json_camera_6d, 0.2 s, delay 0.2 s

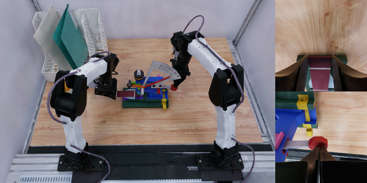R 184 -37 956, -13 57 81, 99 9 9, 0. L -125 15 1018, -11 53 84, 1 -84 54, 35. Camera 920, -1 -53 -85
{"right": {"position": [0.184, -0.037, 0.956], "rotation": [0.016, -0.814, 0.581, 0.992, 0.087, 0.094], "gripper": 0.000}, "left": {"position": [-0.125, 0.015, 1.018], "rotation": [-0.994, -0.066, -0.089, 0.007, -0.843, 0.539], "gripper": 0.035}}

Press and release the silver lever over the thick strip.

{"right": {"position": [0.185, -0.030, 0.970], "rotation": [0.009, -0.804, 0.595, 0.994, 0.072, 0.082], "gripper": 0.000}, "left": {"position": [-0.125, 0.012, 1.017], "rotation": [-0.995, -0.057, -0.085, 0.003, -0.848, 0.530], "gripper": 0.000}}
